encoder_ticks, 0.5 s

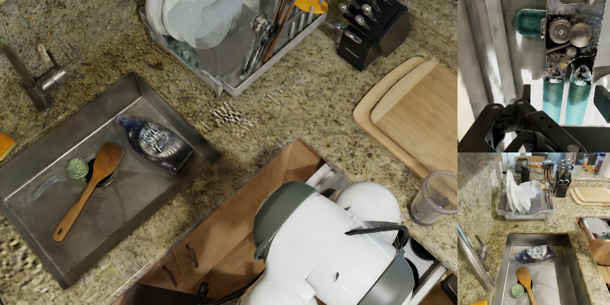R joints -28 21 -4 -149 7 168 92, 345 -234 67, -3 1 -100, 74 -67 -2, 70. Camera -13 4 1319, 43 9 -90, 19 -98 0
1730,2284,1998,352,2126,3963,3091,70

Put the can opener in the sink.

1700,2310,2026,359,2142,3998,3059,30
